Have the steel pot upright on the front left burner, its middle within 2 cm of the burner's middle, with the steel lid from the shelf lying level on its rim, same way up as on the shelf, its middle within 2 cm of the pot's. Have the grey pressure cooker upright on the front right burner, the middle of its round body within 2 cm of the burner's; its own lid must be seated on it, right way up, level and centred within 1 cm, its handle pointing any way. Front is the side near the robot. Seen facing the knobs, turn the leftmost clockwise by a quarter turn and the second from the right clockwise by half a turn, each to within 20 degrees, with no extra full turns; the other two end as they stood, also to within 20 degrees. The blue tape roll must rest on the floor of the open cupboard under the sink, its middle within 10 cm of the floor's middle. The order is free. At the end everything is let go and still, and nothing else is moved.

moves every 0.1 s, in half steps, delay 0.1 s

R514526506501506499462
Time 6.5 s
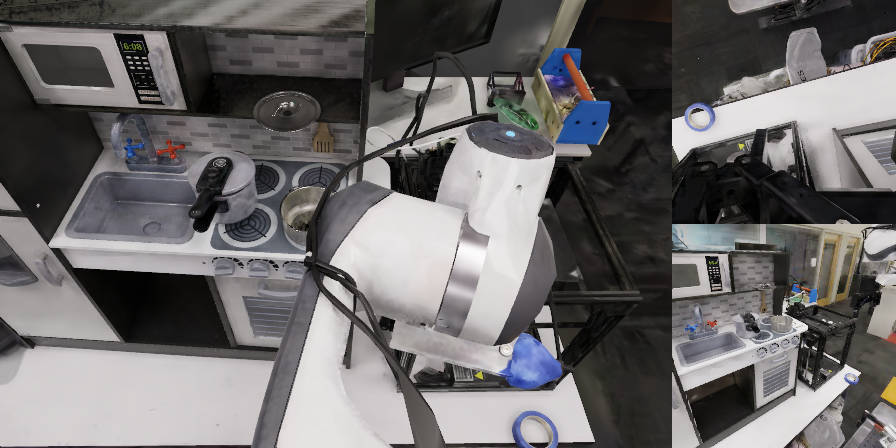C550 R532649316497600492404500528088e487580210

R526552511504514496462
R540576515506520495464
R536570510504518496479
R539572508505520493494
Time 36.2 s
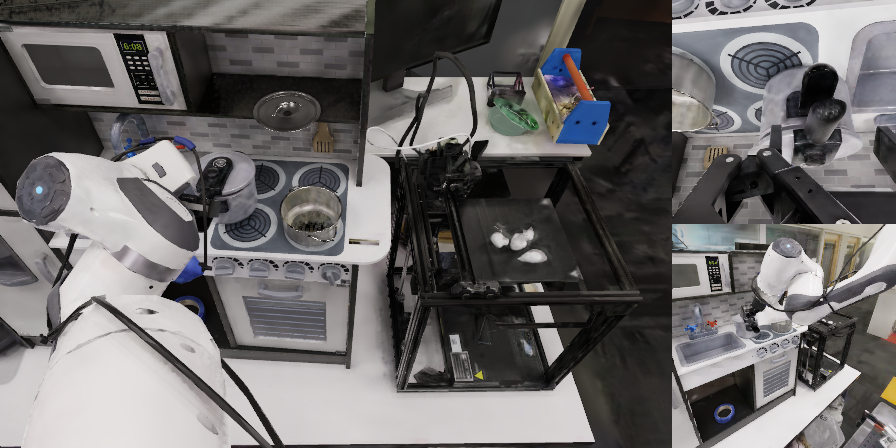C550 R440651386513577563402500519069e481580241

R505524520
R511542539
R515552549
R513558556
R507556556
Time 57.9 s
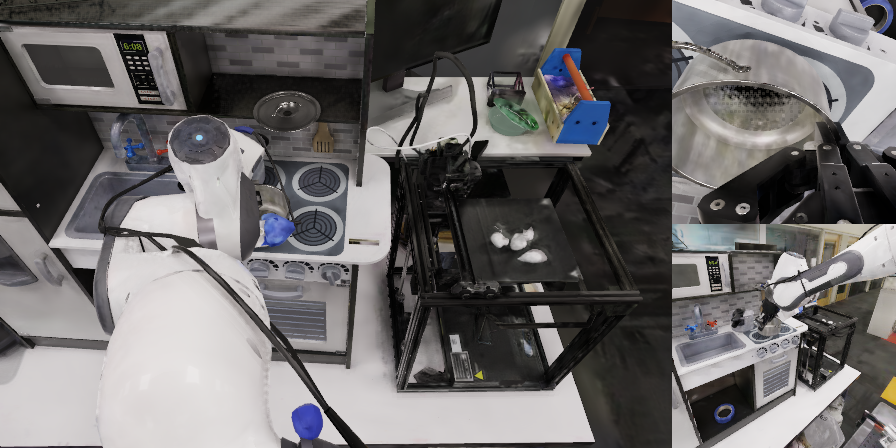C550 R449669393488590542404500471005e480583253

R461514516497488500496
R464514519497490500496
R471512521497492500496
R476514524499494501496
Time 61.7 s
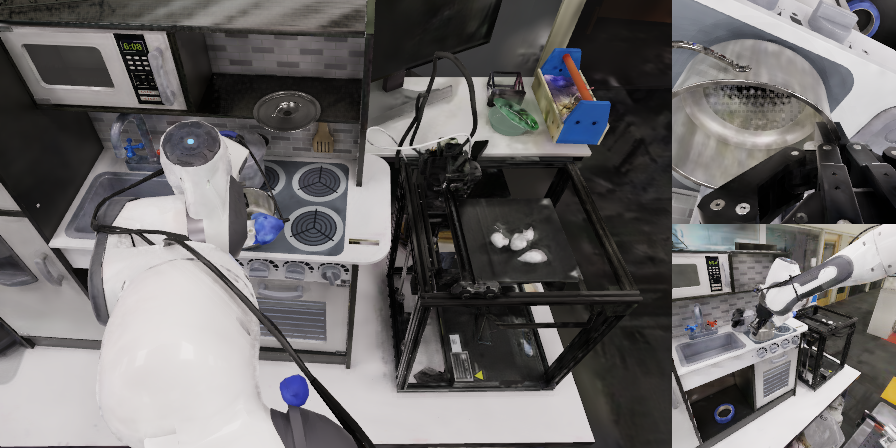C550 R443673395485591540406500465005e479585258

R500498500500500500540
R500500500500500500540
R500502500497500500540
R500504500497500500539
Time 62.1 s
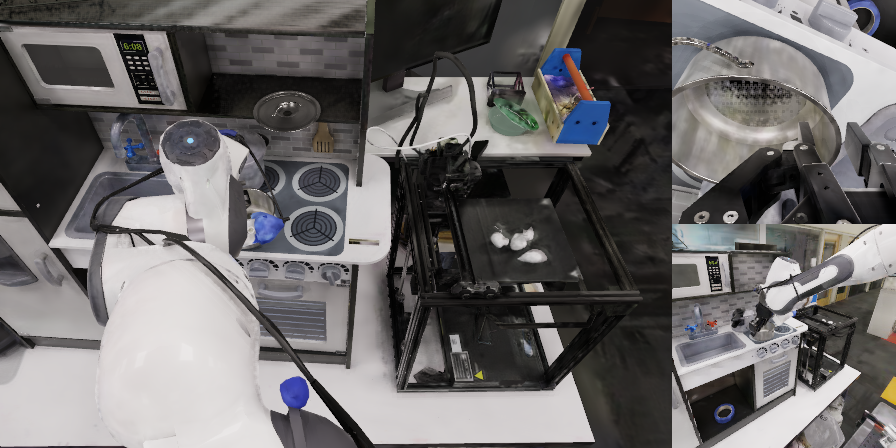C550 R443673395485590540406500465036e479584257

R500504503499500501527
R498502504500500500515
R498502504
R498502504
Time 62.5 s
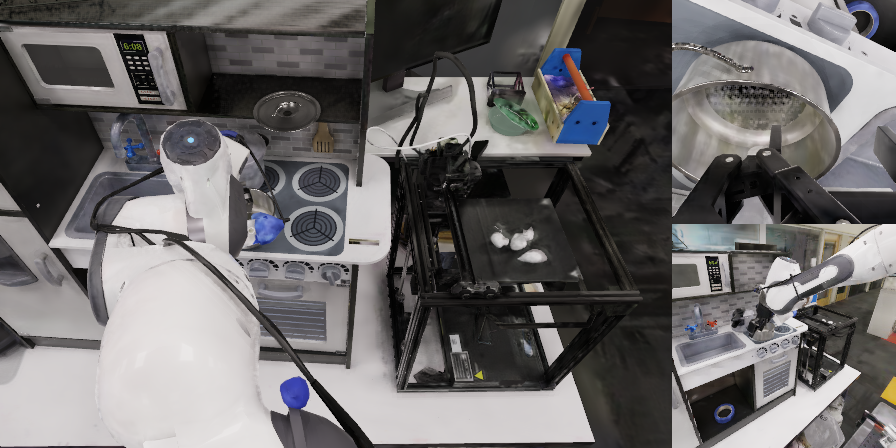C550 R444673395485591539406500465069e479584257

R498502504
R500502506
R500502506
R500502506
R500502506
R500502506
R503480494
R506458486
R510438475
R514422465
R492428485504516499500
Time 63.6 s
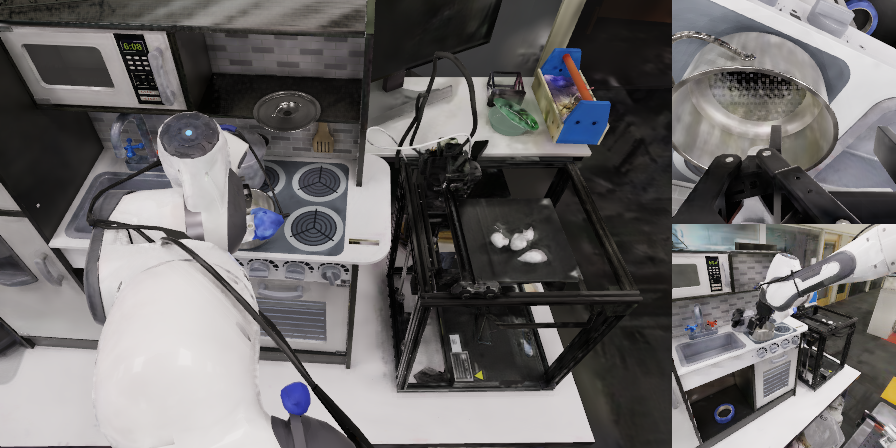C550 R444667394485591539406500465069e479584256

R470440511509530498500
R468464518507530496500
R457476533509536495500
R458480549509542495500
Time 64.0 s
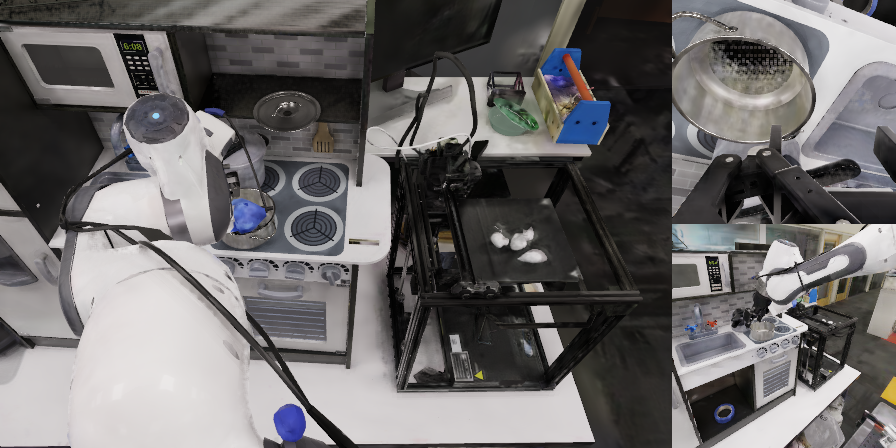C550 R439659395491589544403501478069e478583254

R457478563512548495500
R454478568514552495500
R460478569516554494500
R466478563514552495500
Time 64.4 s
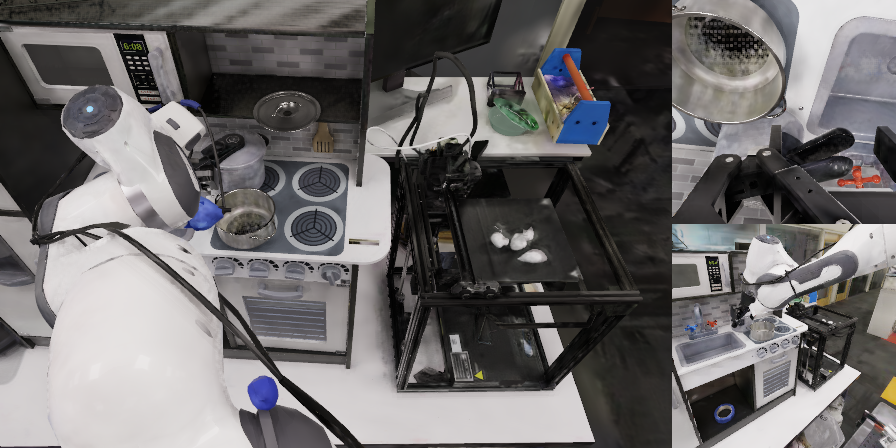C550 R432656401504587550400503502069e474586259

R476482551512538495500
R485482546512536495500
R494482544513538494500
R495484539513536494500
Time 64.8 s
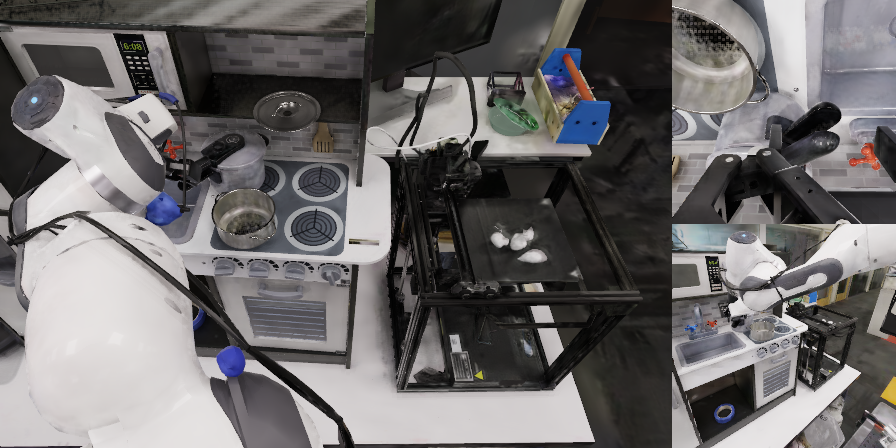C550 R428654406515585551402504522069e469590265

R494484535514538495500
R495486534514540495500
R500486533514538495500
R503488530514542495500
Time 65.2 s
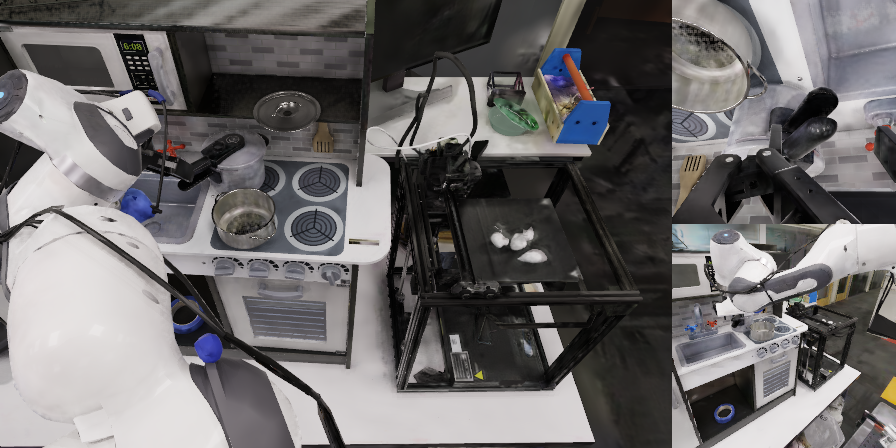C550 R426653408525583550408503539069e465593269

R508488530517546495500
R514488528519552494500
R516488526519554494500
R512490525516540494500
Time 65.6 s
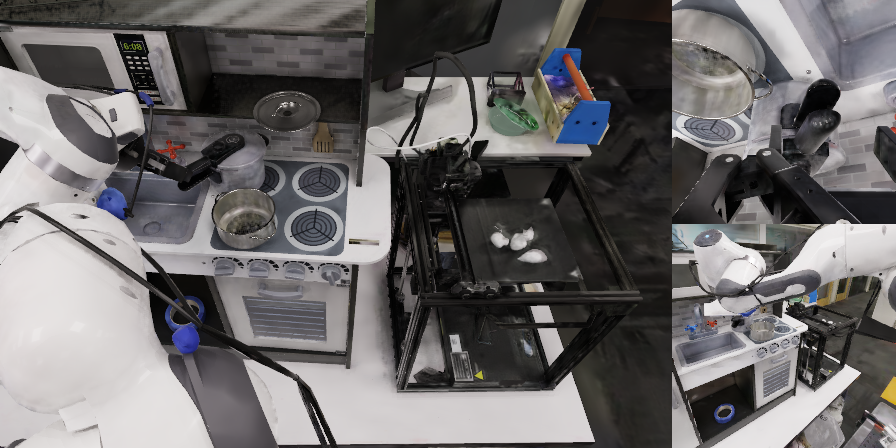C550 R427652409537580547420502560069e460597272

R509490525513524494500
R509490522512512495500
R512490519509508495500
R513488515509506495500
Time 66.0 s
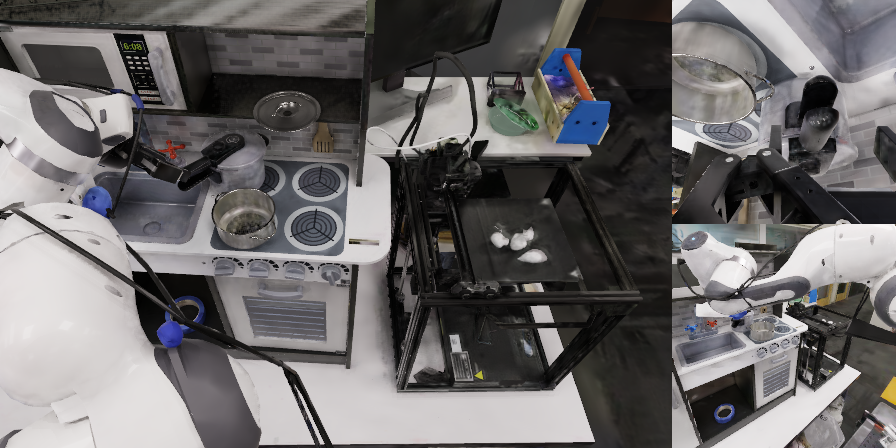C550 R427652411541579545425501566069e457601275

R512488513507506496500
R508494509506504497500
R504498507
R501502504
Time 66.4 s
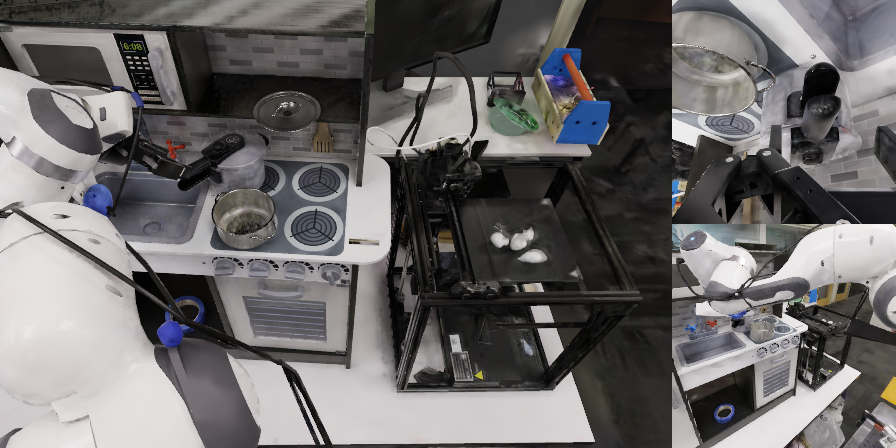C550 R428651412543577547427500568069e457601275

hold
hold
hold
hold
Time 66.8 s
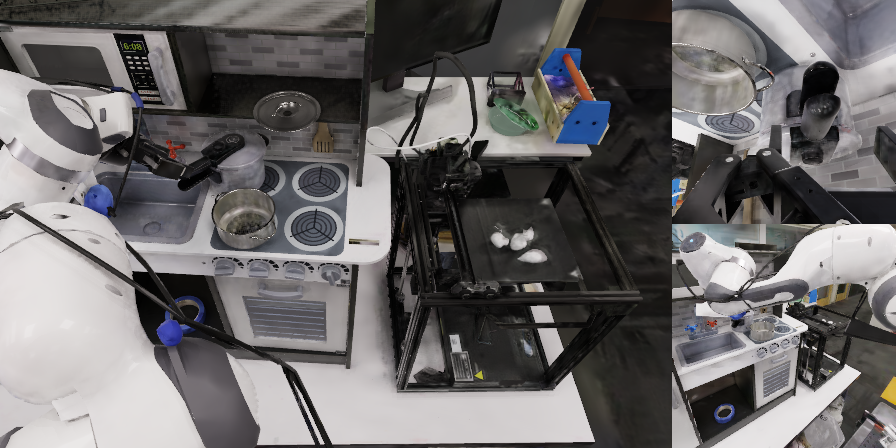C550 R428651413544577547427500568069e457602276

hold
R515522513
R527542524
R531554531500502500500
R529558535
R524552532
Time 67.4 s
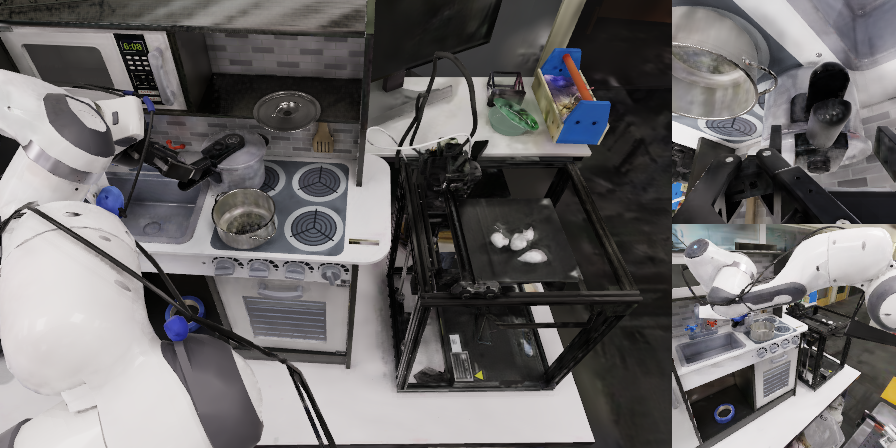C550 R433657416545577545428501569069e457603278

R517542528
R510524518
R508518515
R506514513
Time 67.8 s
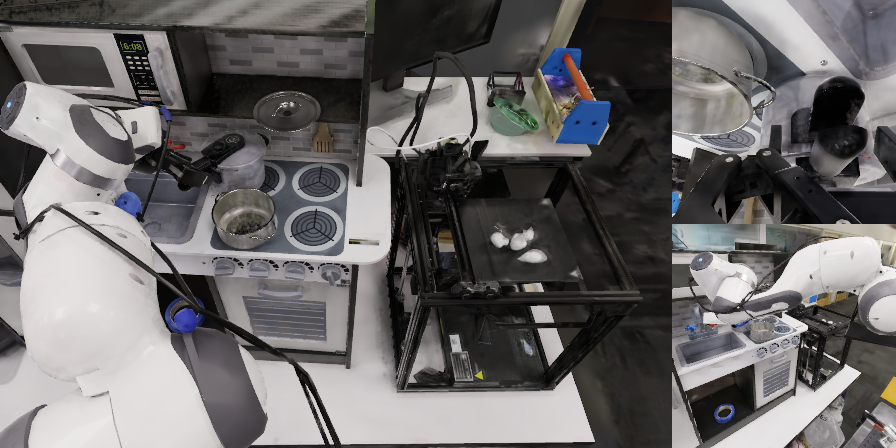C550 R435662419545577545428501570069e457606281

R506514513
R508516515
R508518515
R508518515
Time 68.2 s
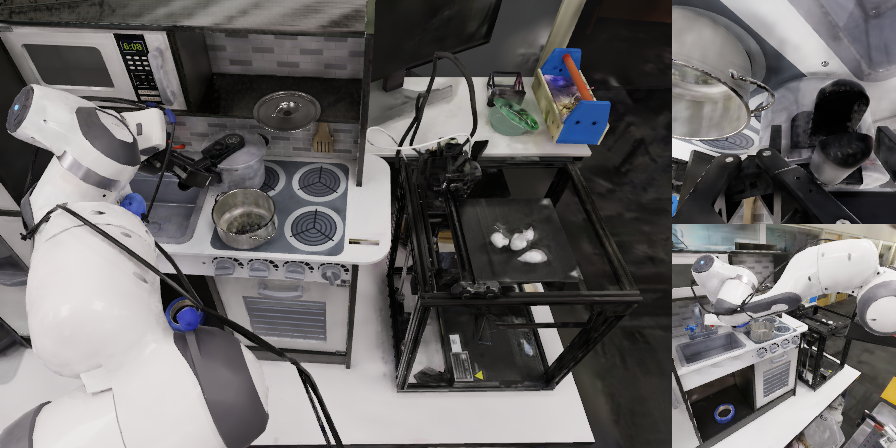C550 R436664420545577545428501570069e458606281

R506516513
R505512512
R502506509
R501502507
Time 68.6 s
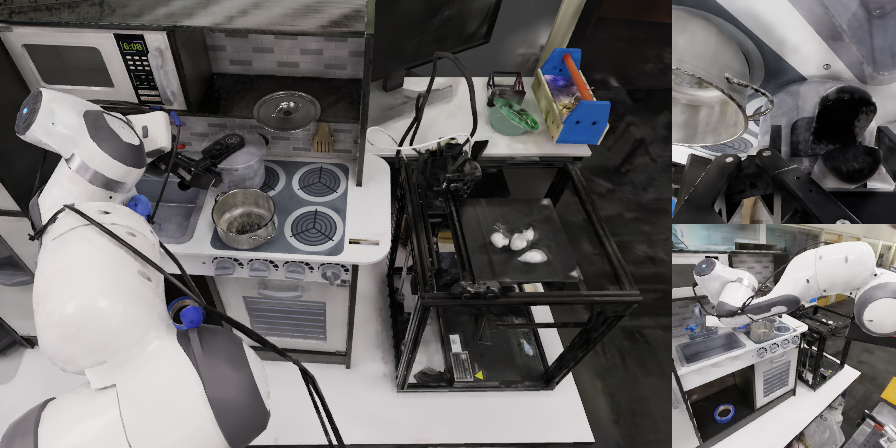C550 R437666421545577545428501570069e458607282

R500500506
R500500506
hold
hold
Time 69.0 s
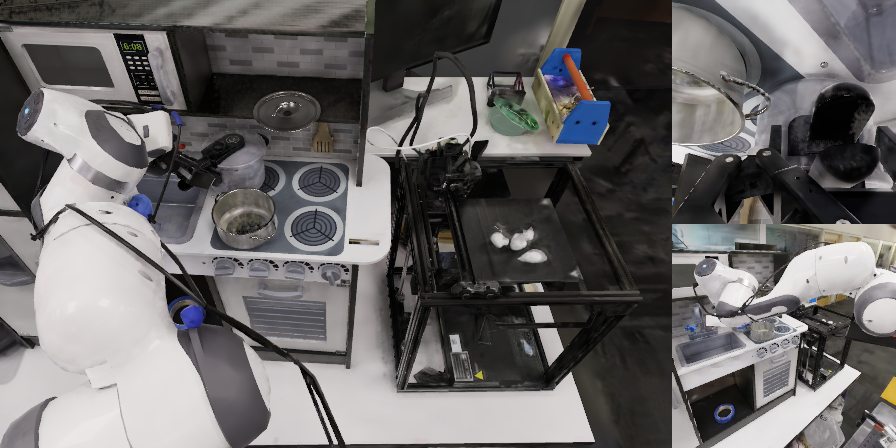C550 R437666422545577546428500569069e458607282

R500504497
R500504494
R500504494
R500502494
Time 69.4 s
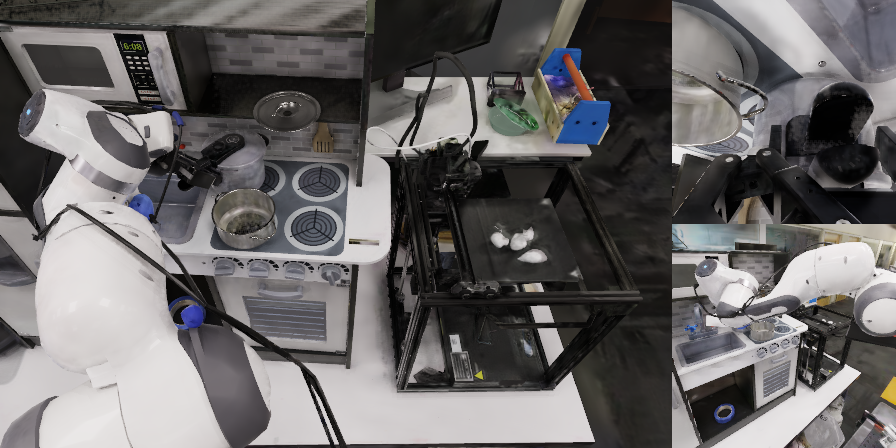C550 R437667422544577547428500569069e458607282

R502498496
R502496496
R502496496
R500496497
R499496496
R499496496
R499496496
R502498496
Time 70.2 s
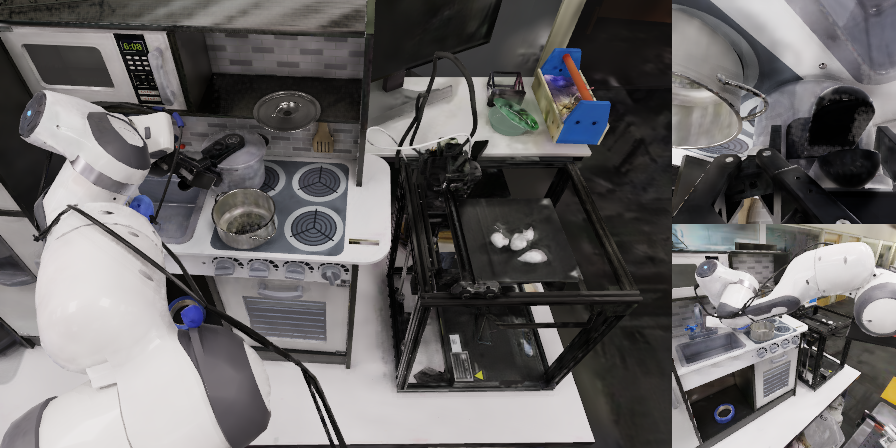C550 R437667422544577547427500569069e458607282

R502500496
hold
hold
hold
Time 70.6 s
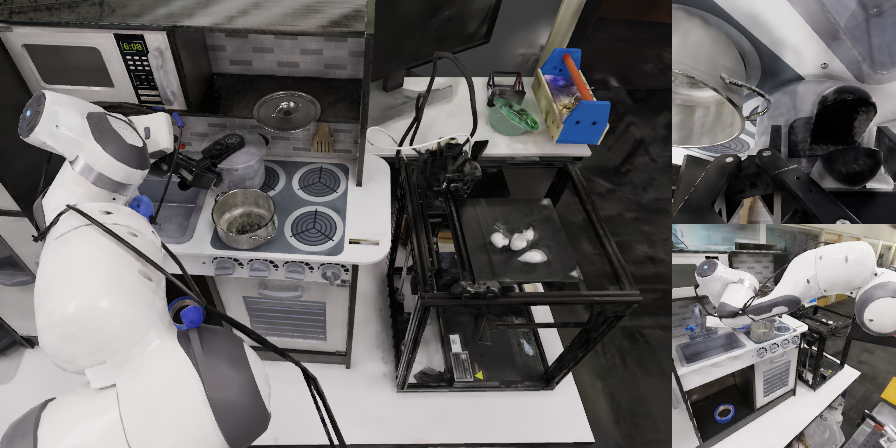C550 R437667421544577546427500569069e458607282

hold
hold
R500500503500500500460
R500500503500500500460
R500500503500500500460
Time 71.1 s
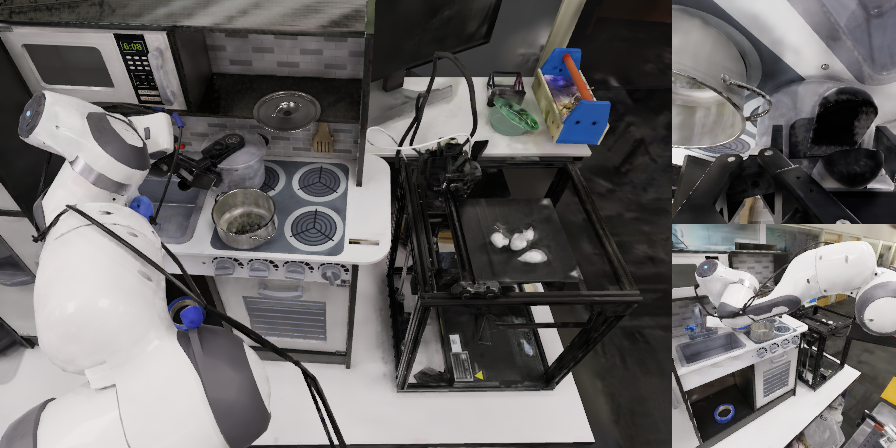C550 R437667421544577546428500569051e458606282

R499500501500500500460
R499500501500500500464
R499500501500500500470
R499500501500500500470
